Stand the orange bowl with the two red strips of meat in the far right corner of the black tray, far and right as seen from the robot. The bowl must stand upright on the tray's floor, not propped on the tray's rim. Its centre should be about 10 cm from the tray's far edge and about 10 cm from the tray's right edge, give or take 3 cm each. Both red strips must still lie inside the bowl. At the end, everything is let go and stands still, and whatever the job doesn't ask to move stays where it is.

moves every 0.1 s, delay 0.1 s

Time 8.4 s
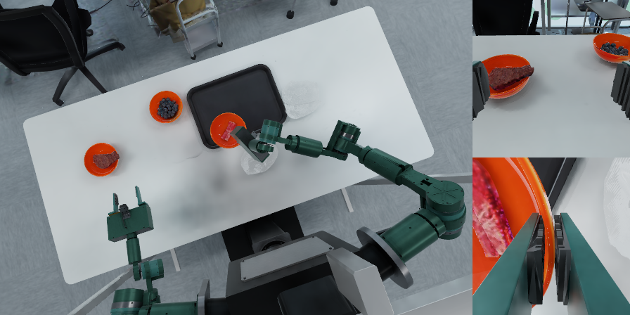C583 R509795317478594525560534427007e593738285 L394770248471536589595500531080e437750114

R541518597500518499494e513497515
R546518583500516499494e511496514
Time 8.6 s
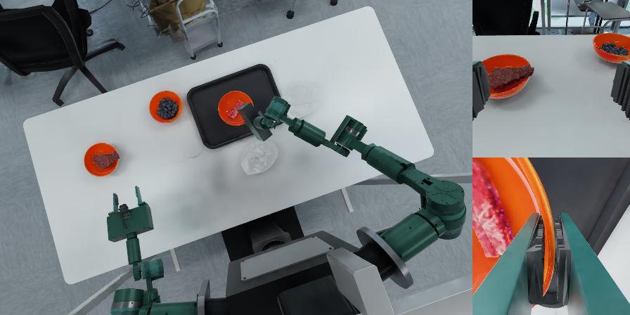C583 R519799337482594528550533420007e596737288 L394770248471536589595500531080e437750114

R543516565500513499494e510497512
R535513546499510499494e507496509
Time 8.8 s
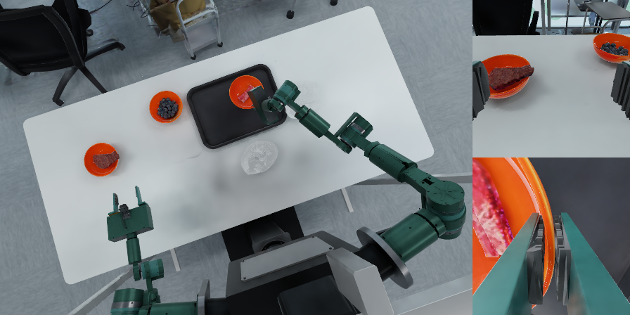C583 R527802347485595529544533417007e597737289 L394770248471536589595500531080e437750114

R521507526499505500494e504498506
R507502509e502500502
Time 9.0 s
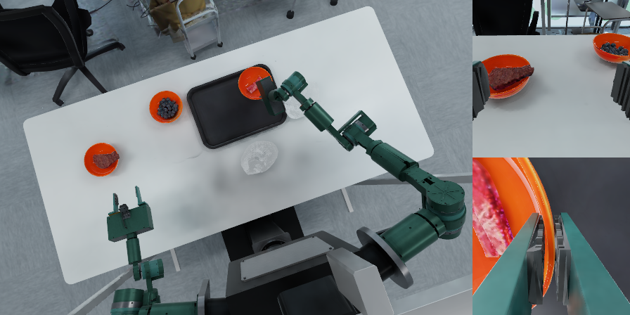C583 R532804354487595529541532414007e598736291 L394770248471536589595500531080e437750114

hold
hold
